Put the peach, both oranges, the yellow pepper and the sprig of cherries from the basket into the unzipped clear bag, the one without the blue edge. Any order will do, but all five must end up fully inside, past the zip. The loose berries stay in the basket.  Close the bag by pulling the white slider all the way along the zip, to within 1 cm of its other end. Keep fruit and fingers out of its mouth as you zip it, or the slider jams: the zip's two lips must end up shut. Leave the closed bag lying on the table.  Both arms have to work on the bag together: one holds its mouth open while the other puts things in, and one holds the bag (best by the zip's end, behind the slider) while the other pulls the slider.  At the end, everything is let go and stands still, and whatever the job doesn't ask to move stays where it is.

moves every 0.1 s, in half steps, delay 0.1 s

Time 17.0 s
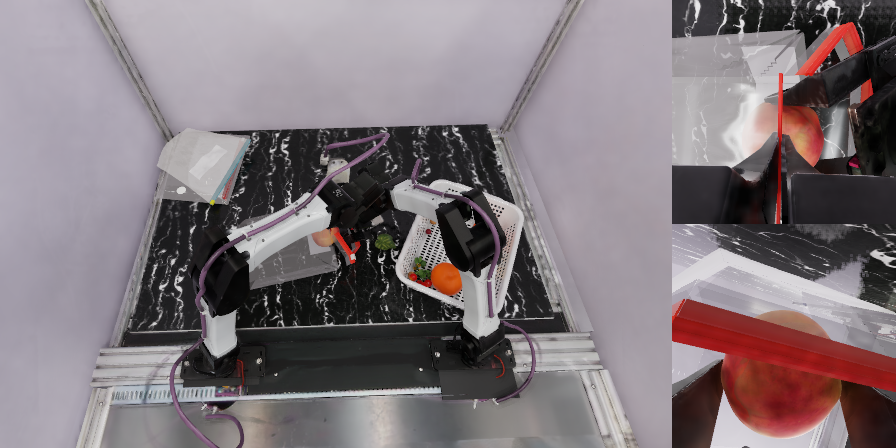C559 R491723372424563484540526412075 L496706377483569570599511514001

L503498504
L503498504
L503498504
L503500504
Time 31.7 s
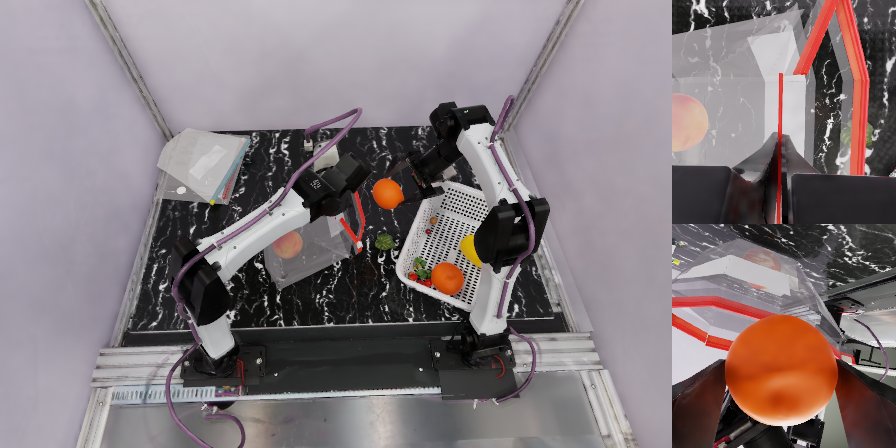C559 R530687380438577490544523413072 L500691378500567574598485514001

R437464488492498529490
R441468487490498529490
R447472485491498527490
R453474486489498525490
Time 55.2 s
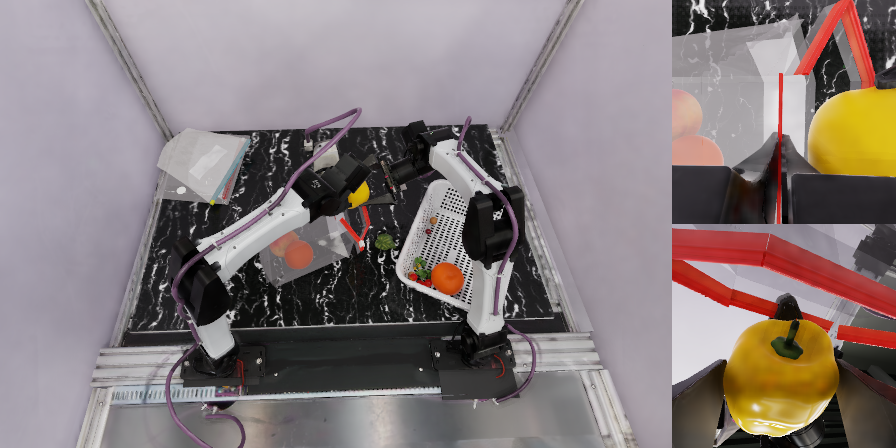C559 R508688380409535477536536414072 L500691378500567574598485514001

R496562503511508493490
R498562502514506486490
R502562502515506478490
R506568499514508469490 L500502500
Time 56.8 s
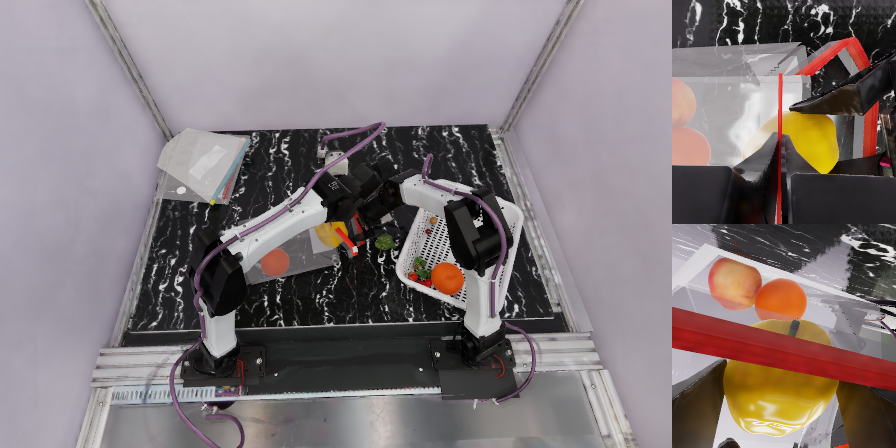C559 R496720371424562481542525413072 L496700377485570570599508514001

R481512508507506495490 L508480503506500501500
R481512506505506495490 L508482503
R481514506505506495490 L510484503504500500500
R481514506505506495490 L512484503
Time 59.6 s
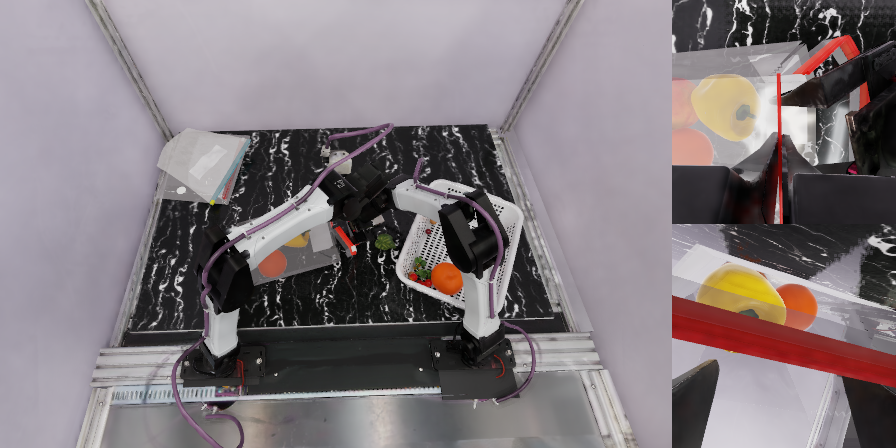C559 R491721371424563484540527412085 L496700378481569570598513514002

R552442504 L506492501
R562420506 L504492502
R566404508 L492494503
R562400506 L480502502499498508499
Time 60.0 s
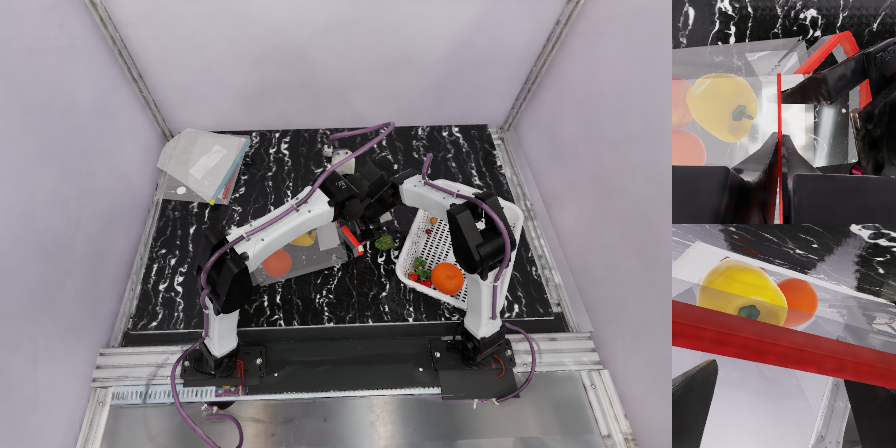C559 R498715372425565484539524411087 L500697378488568572599504513002

R560394503504496502500 L472514501496498514500
R559386499504494502500 L470528498492498519500
R557374497503492504500 L470536498491498521500
R559366497505492507500 L470536498491498521500
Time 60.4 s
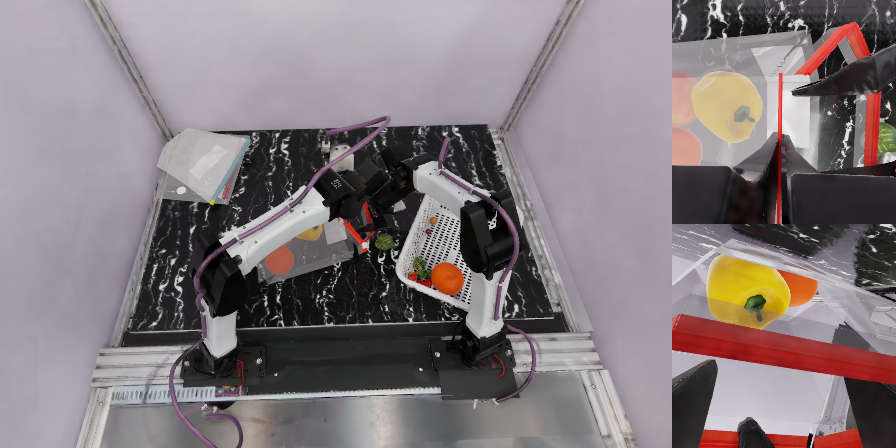C559 R507704377427566485539524411087 L501694378490567573599501513001

R563368494503492506500 L474534497492498519500
R564372490501492506500 L476534497492498517500
R547400482499492508500 L480532498494498515500
R557424481501486504500 L484526500494498513500
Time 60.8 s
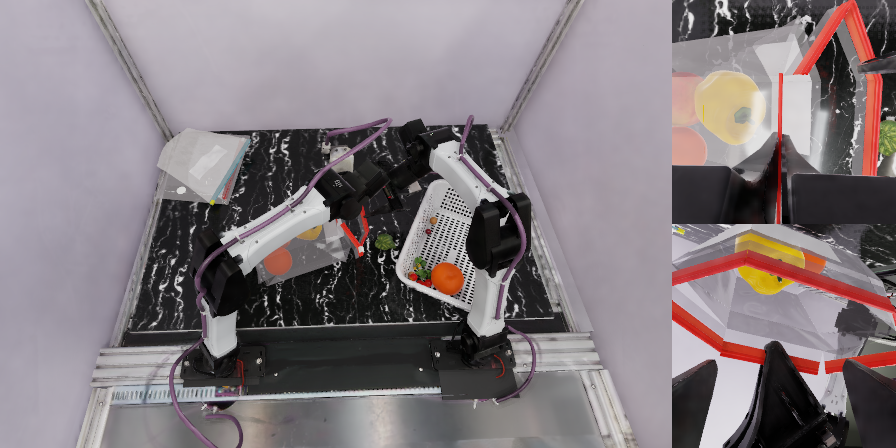C559 R514691381426567489539528412087 L499696377487568572599506513001

R569446480502480500500 L490514503497498508500
R584446488506476499500 L496502503
R598460486519472496500 L484486500
R602478470527468493500 L472474497
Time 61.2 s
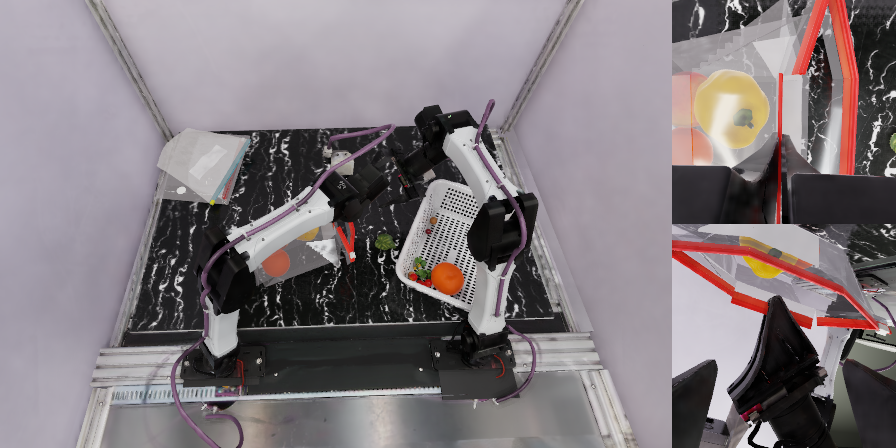C559 R526687382429569487546531417087 L497699377483569570598511514001

R575484461523472495500 L474474495
R558484459527470491500 L467462492
R546482455531466490500 L465448488505502493500
R549484450536460484500 L465444488505502489500
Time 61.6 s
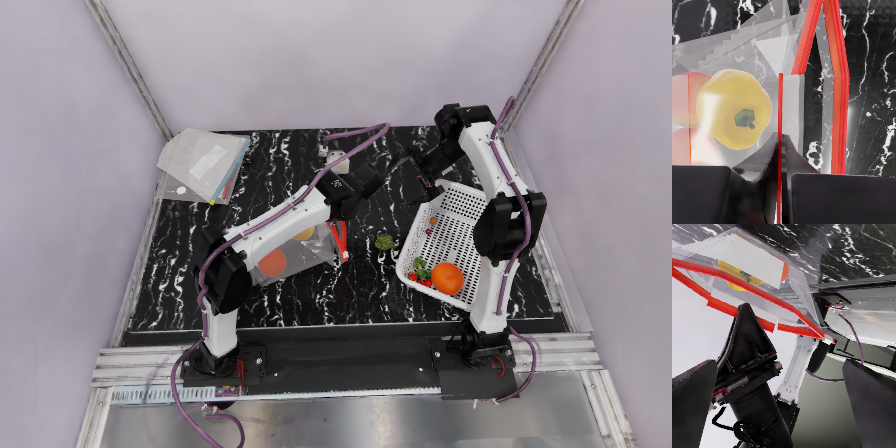C559 R535690381435575486557536426087 L492698377481569570598513514001

R553482446538458483500 L469442488506502485500
R556486440535454478500 L493454491505502478500
R560492437531454476500 L517468494505504474500
R563500433527452475500 L537480496504506470500
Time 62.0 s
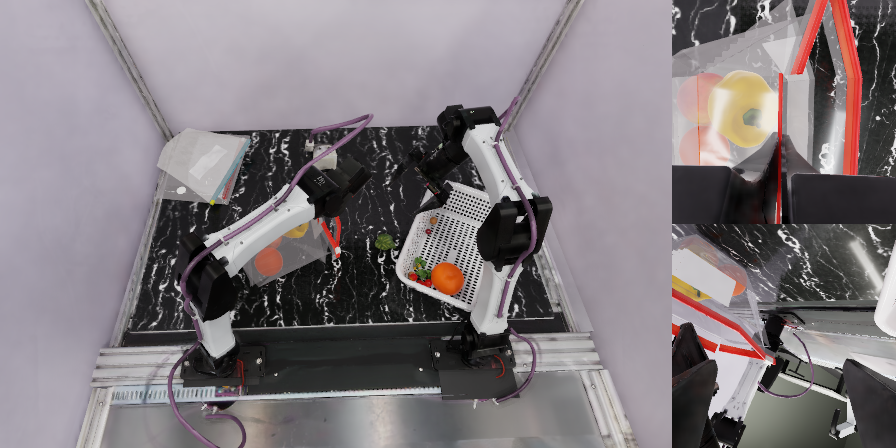C559 R541692376445583487572539442087 L488693377482568571598510516001

R565504431524450473500 L549484498504506466500
R567504432522448472500 L554480501507504463500
R567504434520448472500 L558478501507504461500
R565504433521448474500 L560476501507502461500
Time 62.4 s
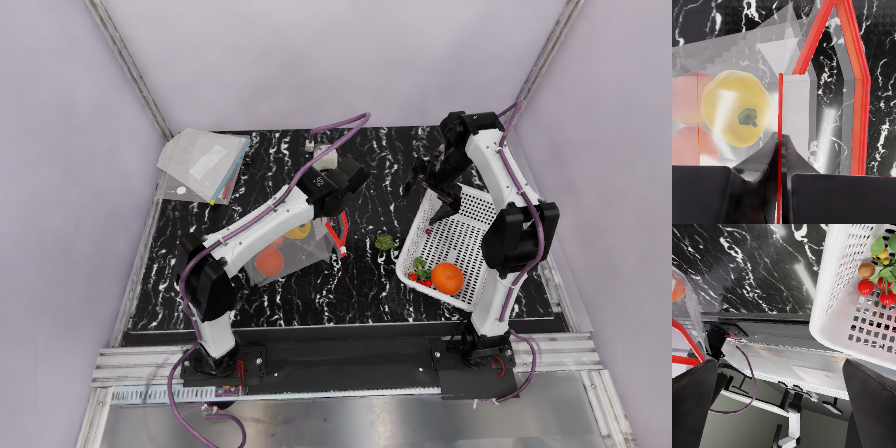C559 R550698369460590484587531461087 L491694378487569571599503515001

R560502435523448477500 L562476502509502459500
R558502441529446477500 L554474501506502465500
R557502451535446480500 L544476499506504468500
R554504456537448480500 L537474496505504474500
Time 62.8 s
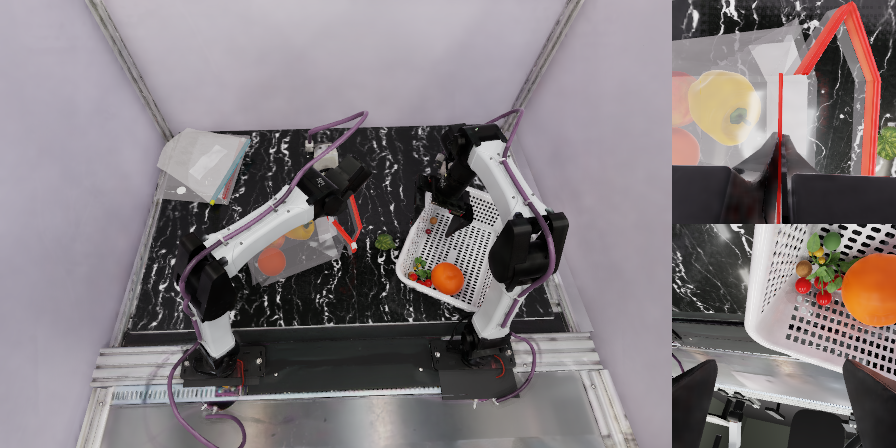C559 R559702360475596484596522483087 L495694379491569572599496516001

R555506460537448480500 L535474496505504476500
R539498477530460486500 L531474496505504478500
R535498480528462487500 L531474494505504478500
R532498486526464489500 L527474495504504480500
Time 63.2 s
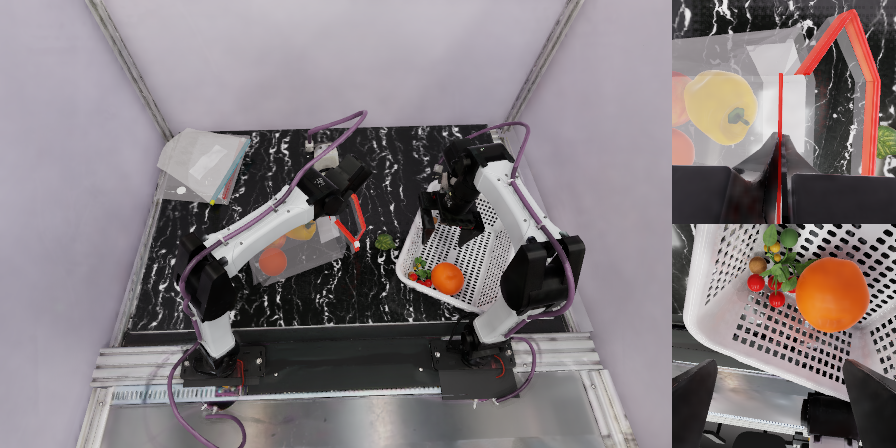C559 R566705355485599493599515503087 L497694379494569572598492516001

R533502478522466489500 L521476495504504484500
R524492485519472492500 L513484496503502490500
R520490488519476492500 L506494499
R517490490517478494500
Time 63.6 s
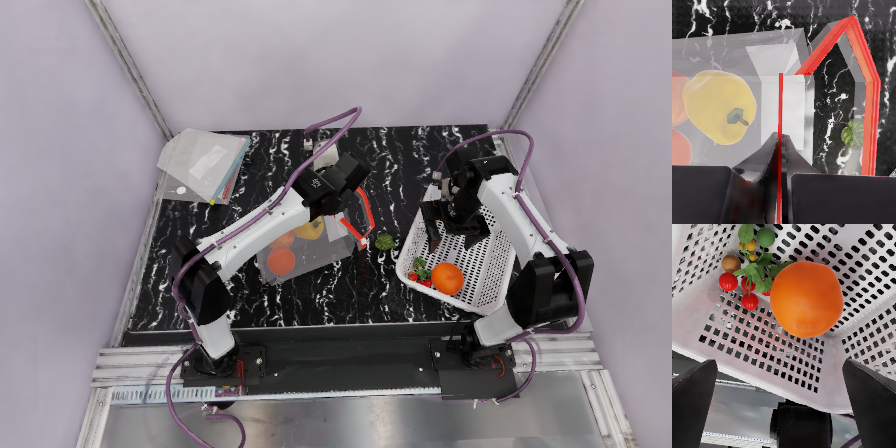C559 R570707353491600499599509514087 L500690378500567574598484514001

R518494486515478494500 L498506502
R518492486515478494500 L498506502
R518492488515478494500 L498506502
R516492488513478494500 L498506502
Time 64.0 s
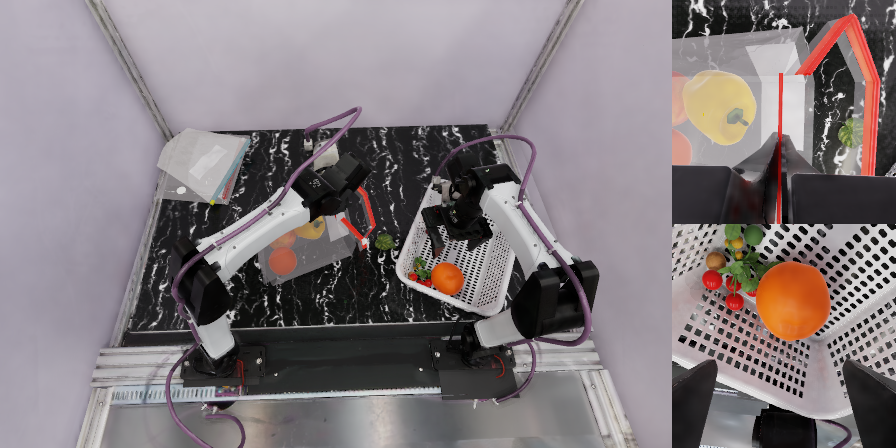C559 R573709350495600503597504522087 L500690378500567574598484514001

R513490492513482496500 L498504502
R509488493510484497500 L496506501
R506486497508488499500 L498504502
R504486497506490499500 L498504502
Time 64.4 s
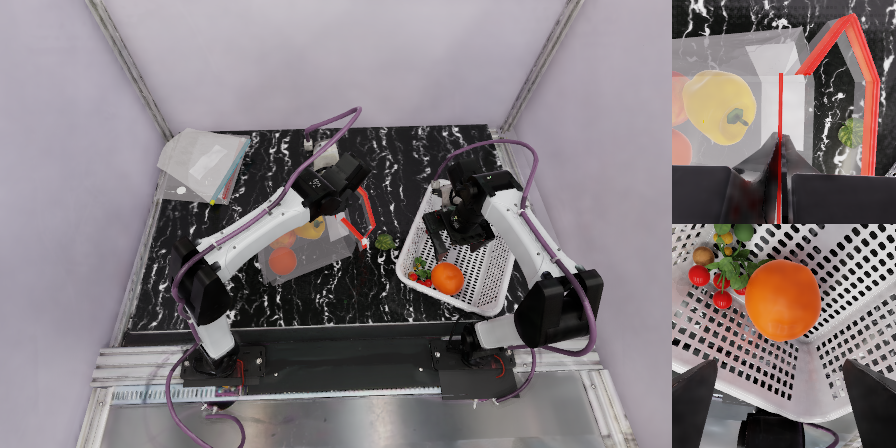C559 R574709350496600505597502526087 L500691378500567574598484514001

R502486496506492501500 L498502502
R502486496504492500500 L498502502
R502486496504492500500 L498502502
R500490496 L498502502
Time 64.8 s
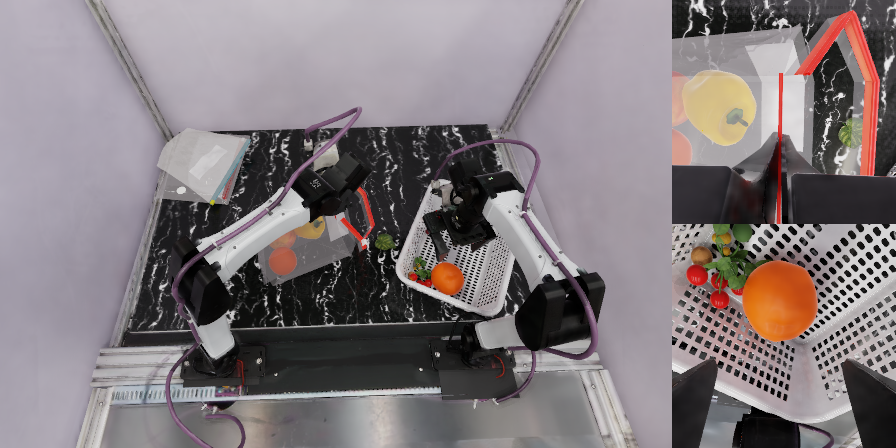C559 R574708350496600508596501529087 L500691378500567574598484514001

R500494496 L498502502
R500496496 L498502502
R499496496 L498502502
R499496496
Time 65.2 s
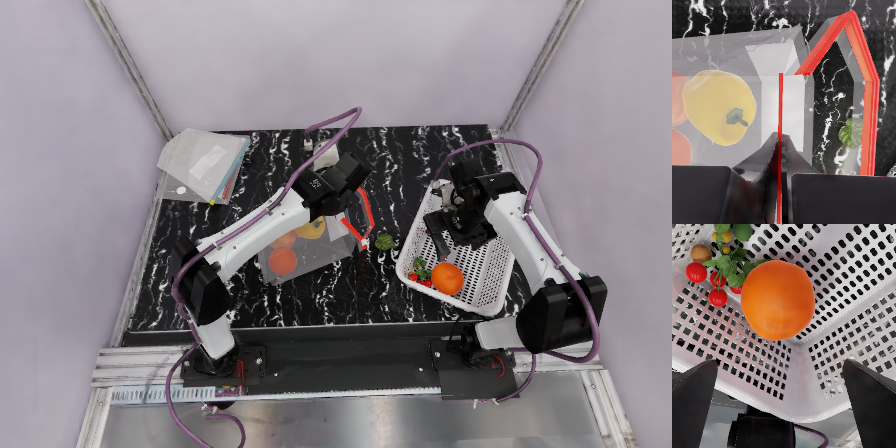C559 R574708350496600508595501530087 L500691378500567574598484514001

R498496498
hold
hold
R498496504
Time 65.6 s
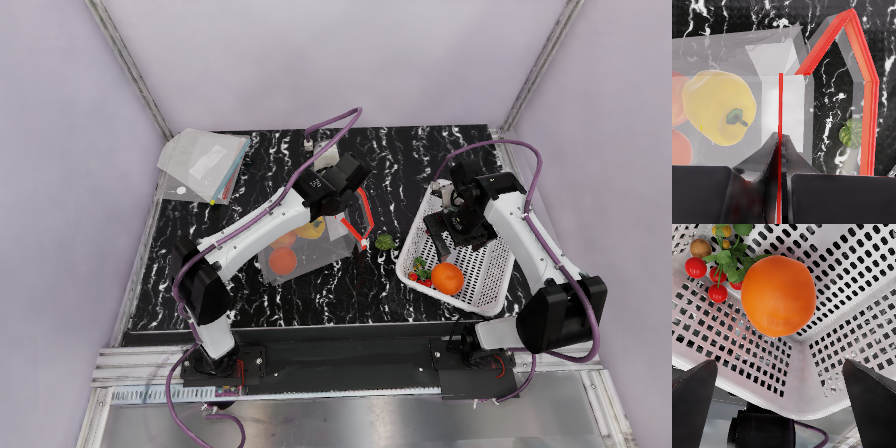C559 R575708349497600507595501530087 L500691378500568574598485514001

R498498504
R498498504
hold
hold
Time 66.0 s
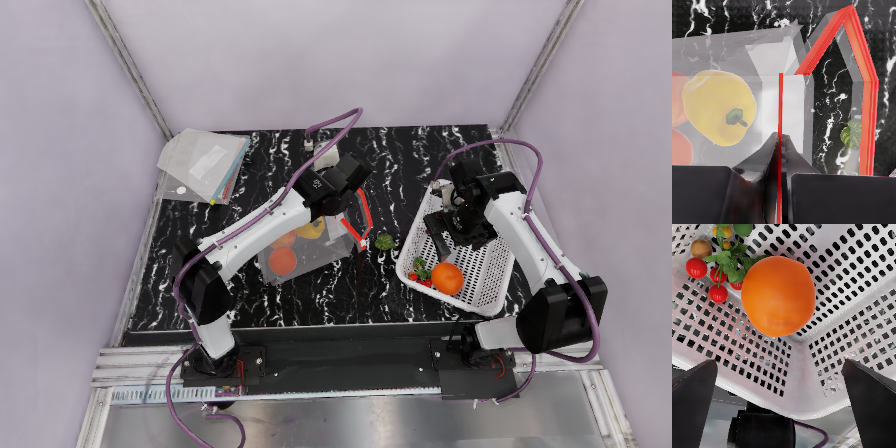C559 R574708350496600507595501530087 L500691378499568574598485515001

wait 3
R501528488499500506500
R503554474499498510500
R505560472499498510500
R505574478499496510500
R501580494503496510500
R500570500501496508500
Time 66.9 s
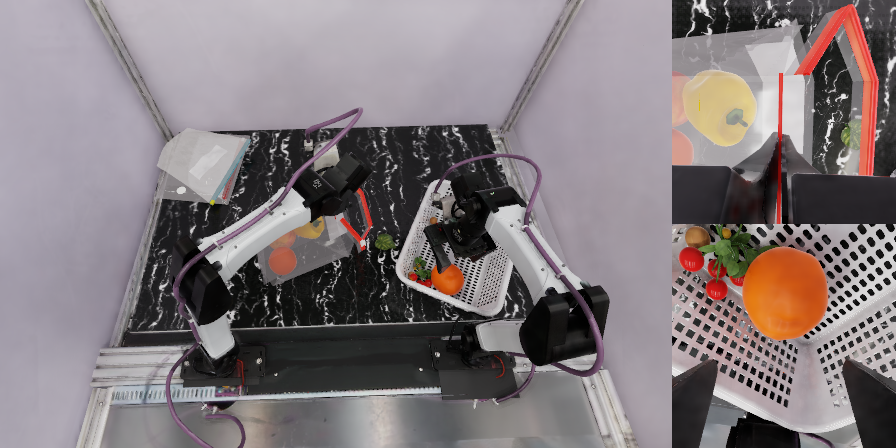C559 R575718344493600505595505531087 L500691378499568574598485515001

R500568504501498506500
R499560512505498505500
R499568508
R501556504
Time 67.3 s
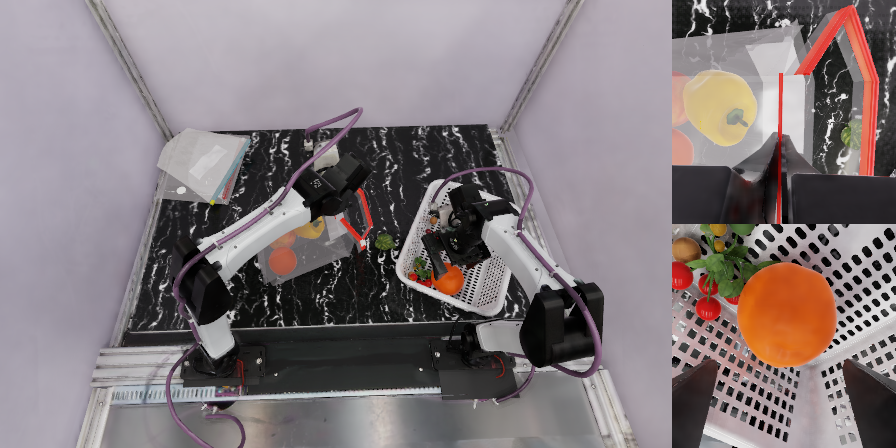C559 R575725344492599506595506531087 L499691378499568574598485515001

R501548506
R501544506
R502548500
R502546496
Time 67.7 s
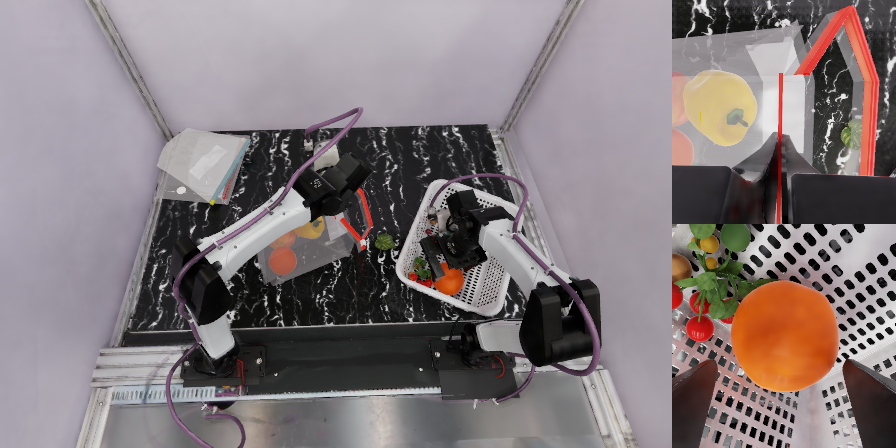C559 R574730345491599508595506532087 L499691378499568574598485515001

R502542496
R502540496
R503540494
R503542494
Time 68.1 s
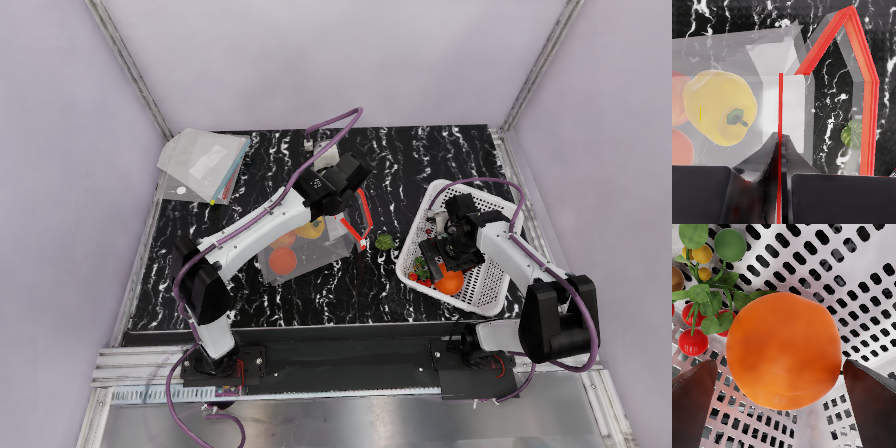C559 R574733346491599508595506532087 L499691378499567574598485515001

R503536492
R503528492
R503522492
R503520492496498501460
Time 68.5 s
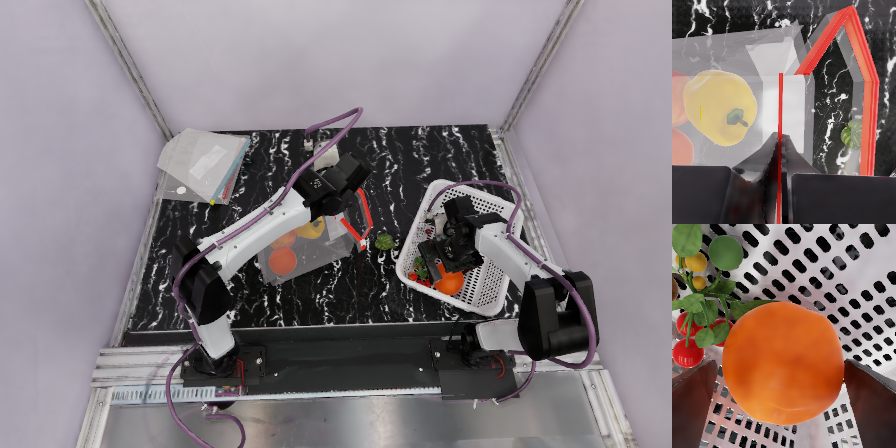C559 R574735346491599509595506532083 L499691378499567574598485515001

R503520490496498501460
R503520488494498501460
R503520488494500501460
R503520490494500501460
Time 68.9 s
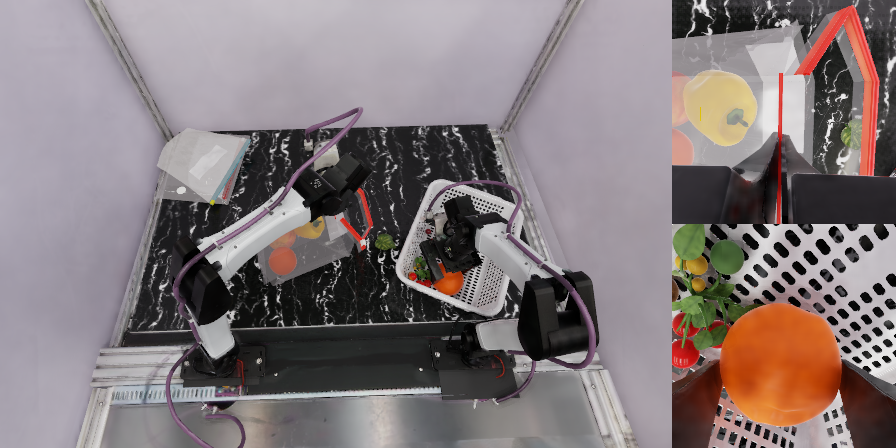C559 R574735346491599509595506532077 L499691378499567574598485515001

R503520488494500501460
R503520488
R503520488
R503520490
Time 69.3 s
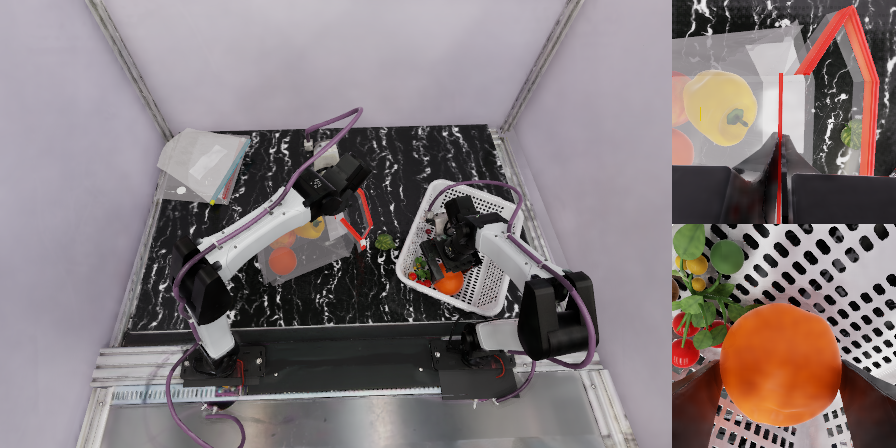C559 R574734346490599508595507532077 L499691378499567574598485515001

R503520488
R503520488
R503520488
R503520490
R503520488
R503472488
R503426488
R503380488
R503346494
R491344493
R484358484490502501490
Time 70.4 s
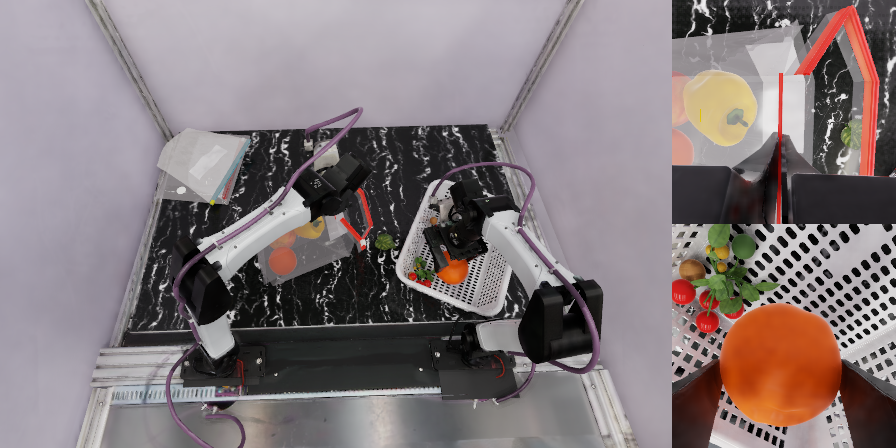C559 R574715350489599512595506532077 L499691378499567574598485515001

R472398482475516507490
R466434484464528512490
R457464489456538517490
R448470494457542521490
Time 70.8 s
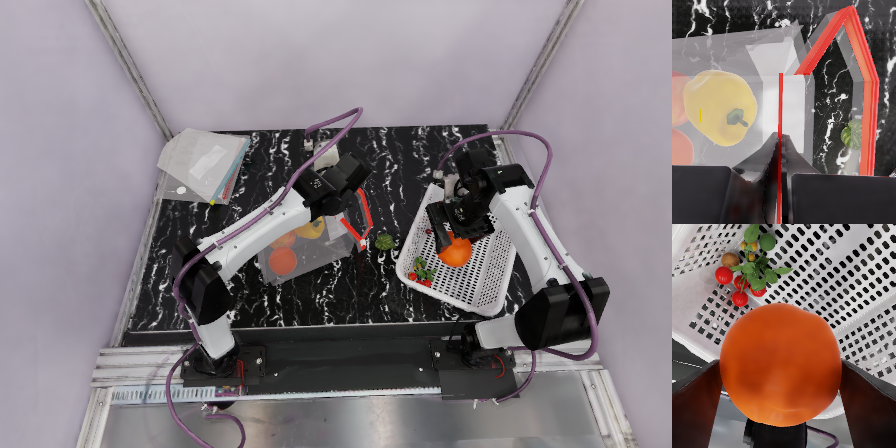C559 R568702352485599502597514521077 L499691378499567574598485515001

R439466505461546523490
R434464512463546524490
R430466513463548524490
R428468515463548524490
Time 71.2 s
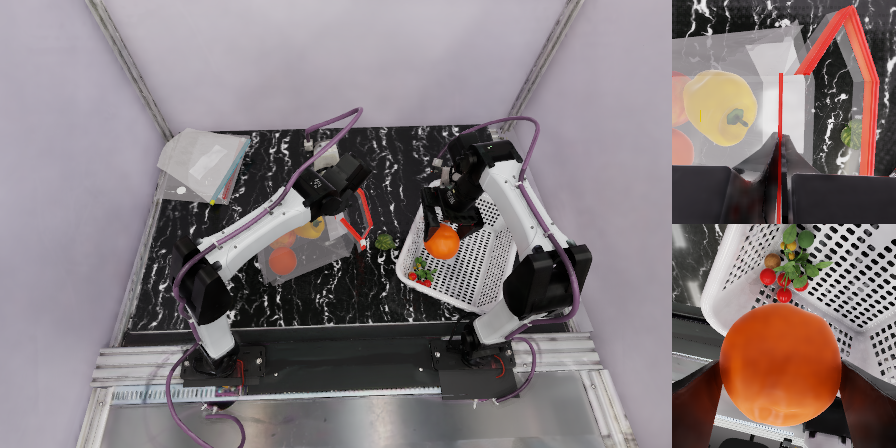C559 R560698357474596492597526498077 L499691378499567574598485515001

R426466513463548524490
R424464515463546524490
R421462516463546526490
R421462518463548526490
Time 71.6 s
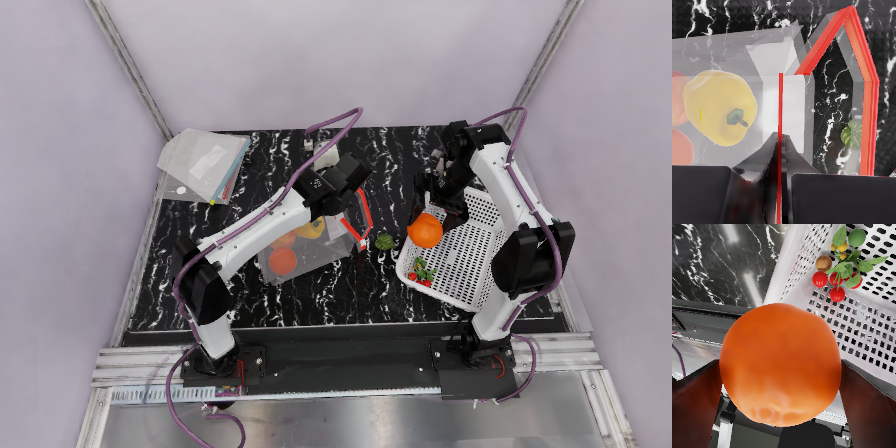C559 R551696362464592486592533478077 L500691378499567574598485515001

R421462518462548528490
R421460518462548528490
R421460520461546525490
R423460521459546525490
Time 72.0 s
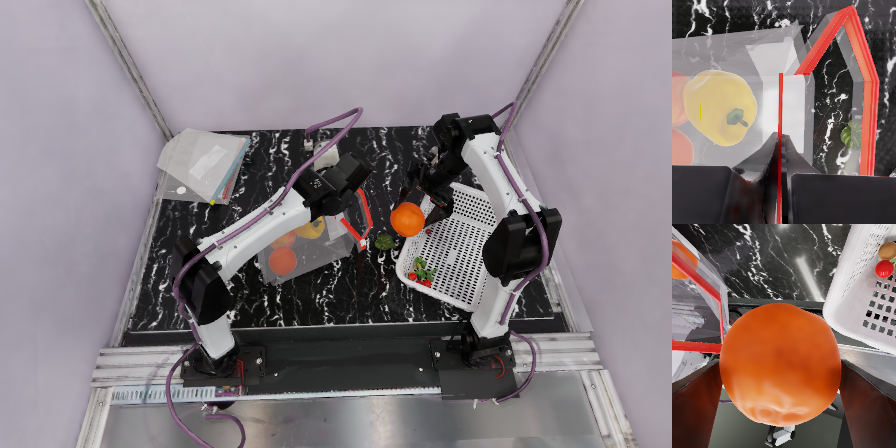C559 R539692368449584483579538451077 L500691378499567574598485515001

R423460523457546525490
R423462523457546525490
R426460525461544525490
R431462524467540524490
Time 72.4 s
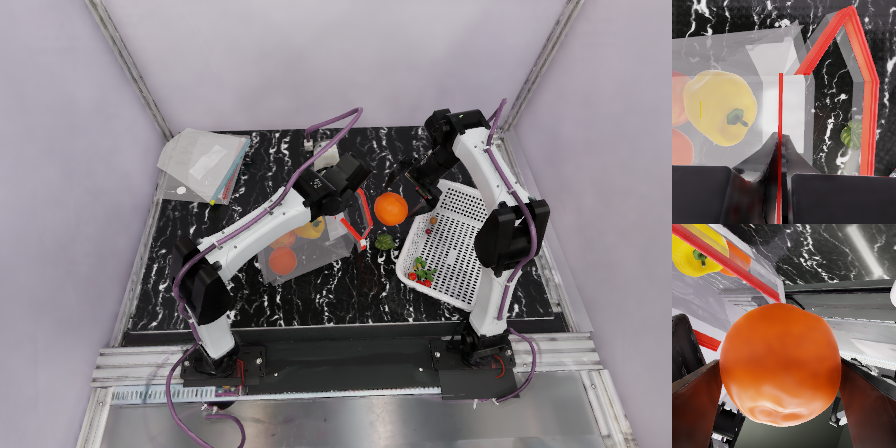C559 R530689372439577481565535432077 L500691378499567574598485515001

R439464523473534523490
R454470516480524518490
R460474515482520516490
R464478514484516514490
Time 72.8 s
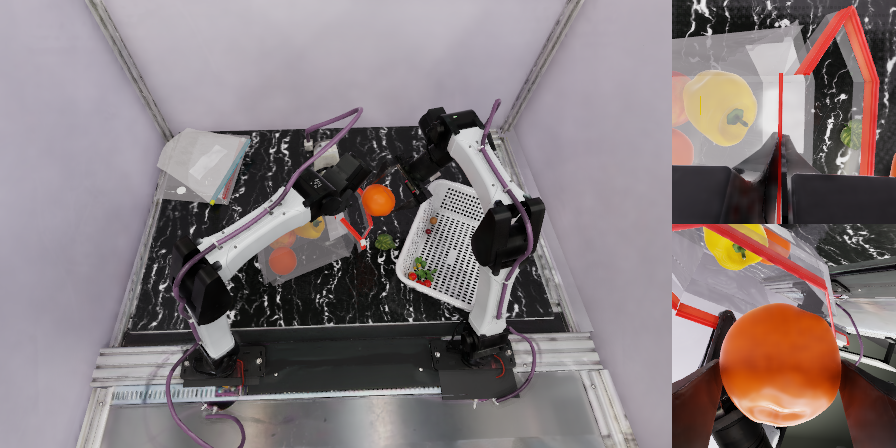C559 R524686375431571483553532421077 L500691378499567574598485515001

R466478514484516512490
R466480512486514512490
R469478510486514512490
R469478510488512513490
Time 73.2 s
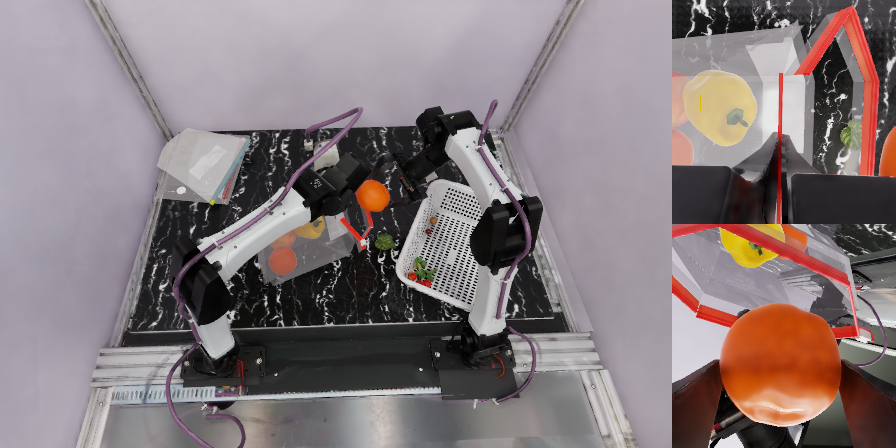C559 R520685377428567485545530416077 L500691378499567574598485515001

R471480508488512513490
R475484505489508511490
R480486502491506509490
R484488496491504507490
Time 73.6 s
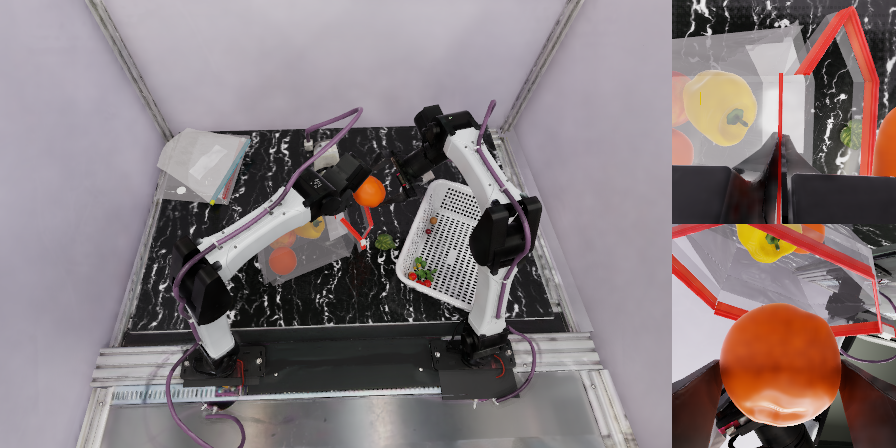C559 R519683379426566487541529414077 L500691378499567574598485515001

R486490496493502505490
R487492494493500505490
R487492492493500505490
R489492495495500505490
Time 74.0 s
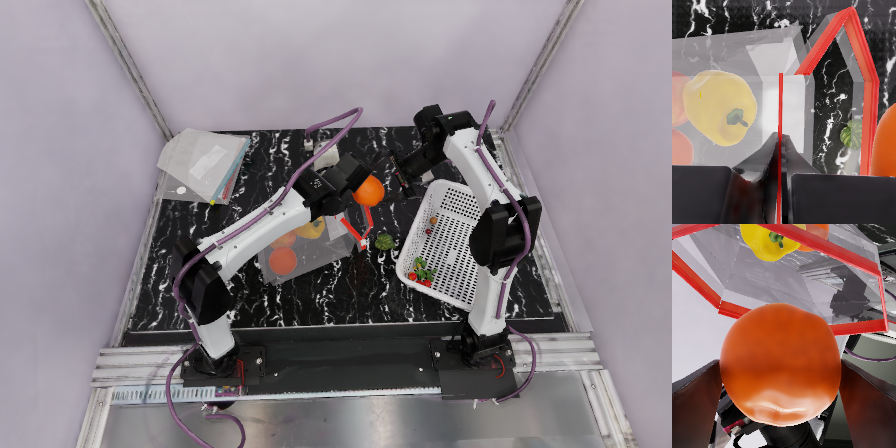C559 R517683379425564486540528413077 L500691378499567574598485515001

R494494497
hold
hold
hold
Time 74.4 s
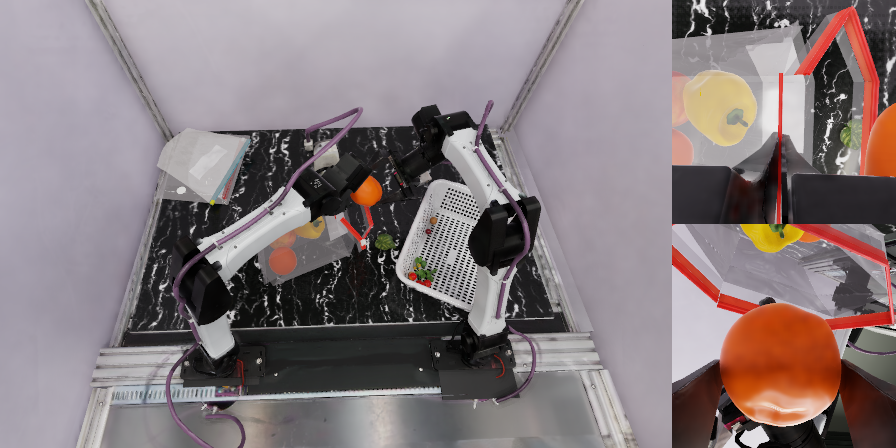C559 R517682378424563485540528413077 L500691378499567574598485515001

hold
hold
R479516493
R455530488498498498490
R448554483
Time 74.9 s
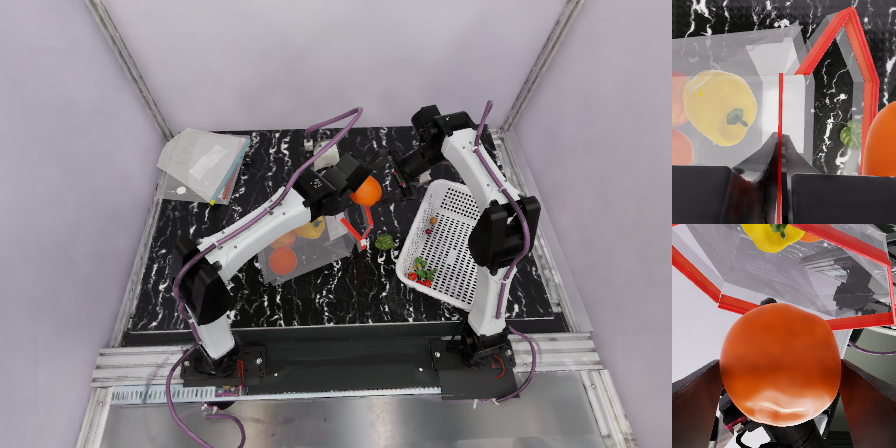C559 R513685377424563483541526412077 L500691378499567574598485515001

R452562484
R474572495
R491568505510504499490
R493564505514502500490 L500504500499500506500
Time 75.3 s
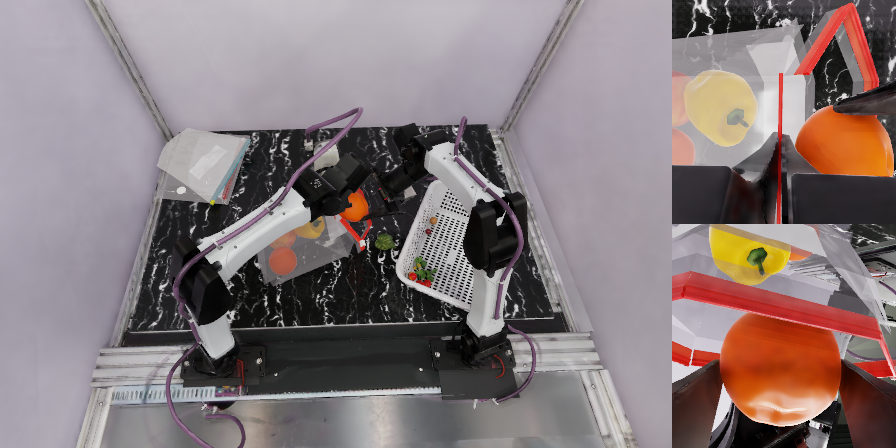C559 R509699374425563479541520411077 L499691378499568574598485514001

R492562503516502502490 L498506500498500514500
R476554497516500502490 L496512500498500520500
R463544493516500500490 L490518497495500526500
R447524491516500500490 L489516495497498526500
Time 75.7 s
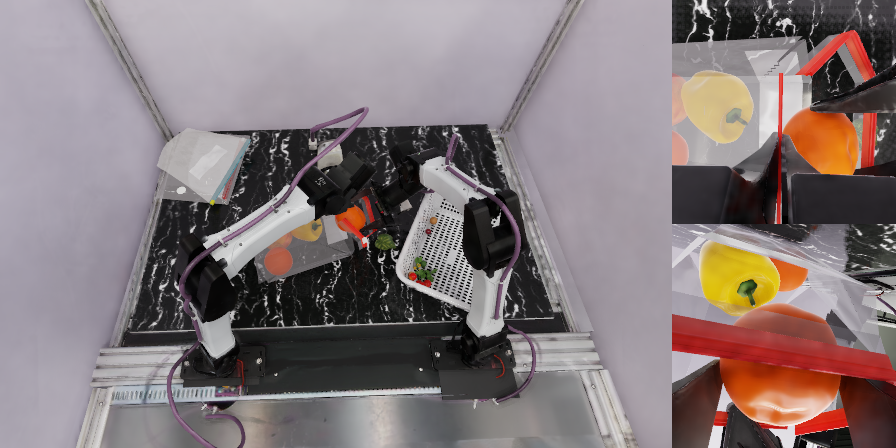C559 R507709373425563480541521411077 L500693379496569572599491513001

R444512493516500500490 L484510496497498524500
R452508496514504498490 L484506496499498522500
R471504503512506498490 L482502496500498518500
R479506503510506497490 L486500496500498516500
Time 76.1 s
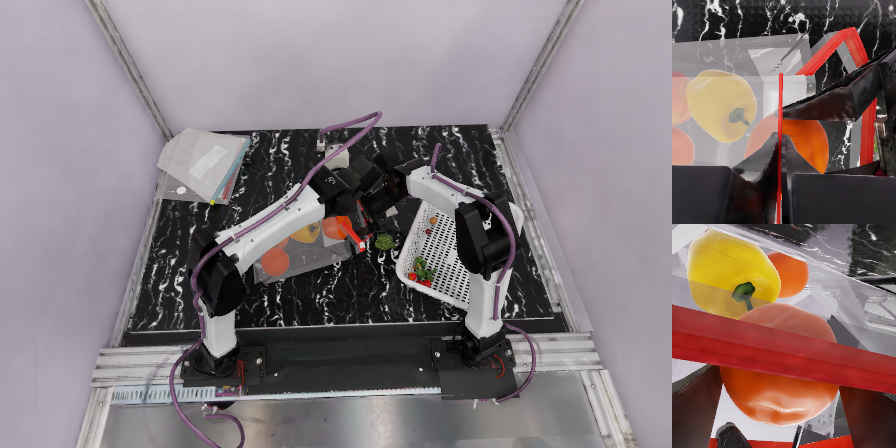C559 R498711370424562480542523412077 L499695378491570571599500513001

R481502504510504497490 L488498497502498514500
R480502502511504495490 L490498497502498512500
R480502498511502495490 L490500497501498512500
R480504498508502497490 L492502497501498512500
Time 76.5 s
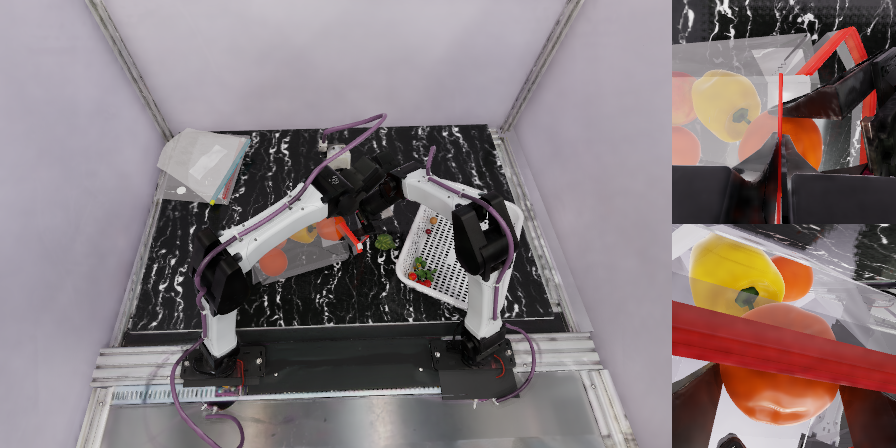C559 R496711370424562481541524412077 L498695378488569571599504513001

R482504498508502497490 L494504497501498512500
R482504498508502497490 L494504497501498512500
R484504498506502497490 L494502497501498510500
R490502499506502499490 L494502497501498508500
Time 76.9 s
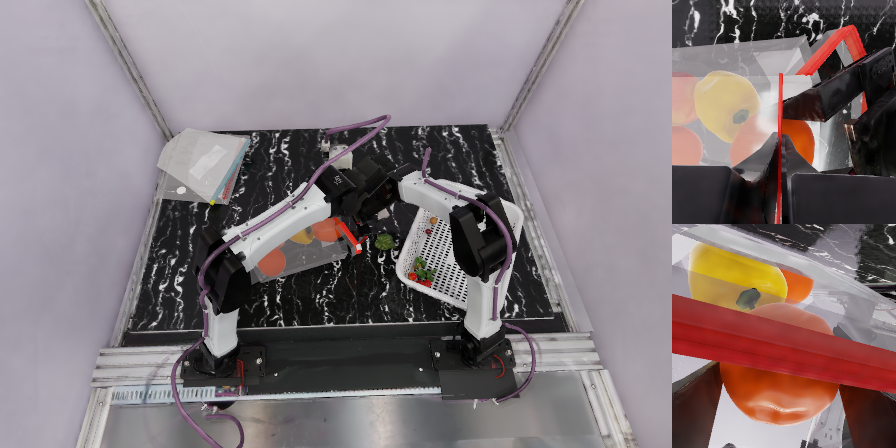C559 R493712370424563482541525412077 L498696378486570570599507513001

R496502501506502499490 L492500497501498506500
R498502502506502499490 L494500497
R498502502506502499490 L494502497
R500502502506502499490 L494502497
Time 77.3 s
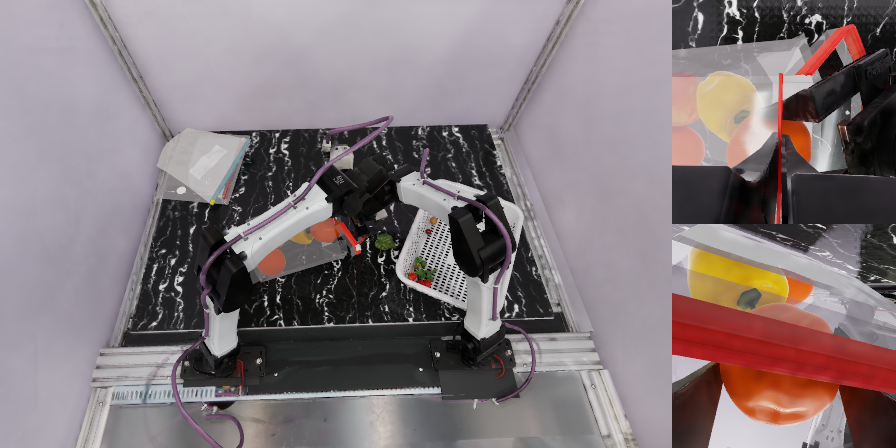C559 R493712370424563482541525412077 L498695378485569571599508514001

R500502502506502497490 L496502500
R502498502506500499490 L496500500
R502494502
R502492502
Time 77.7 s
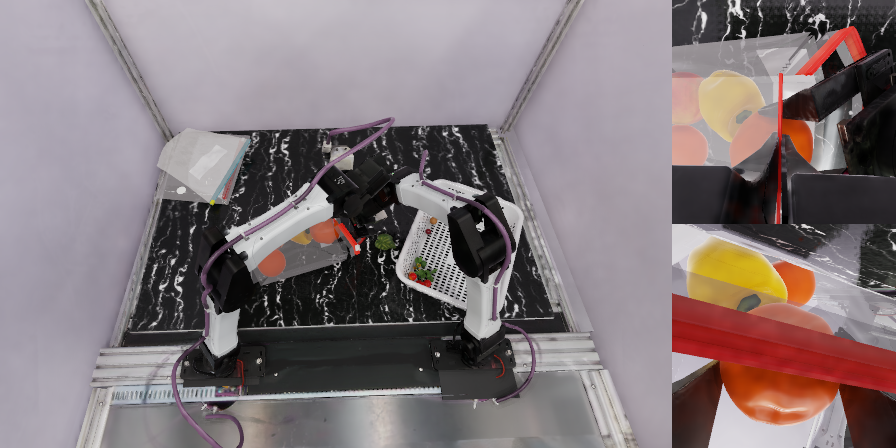C559 R492713370425564483541525412077 L498696378484569571599509514001

R502494500
R502492500504500500514
R500492500502500500512
R500492500502500500512
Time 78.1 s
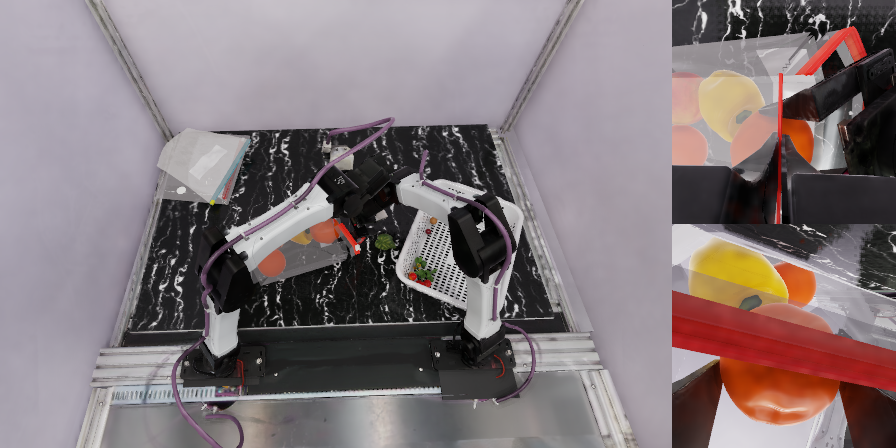C559 R492713370425564485541527413087 L498696378483569571599509514001

hold
hold
hold
hold
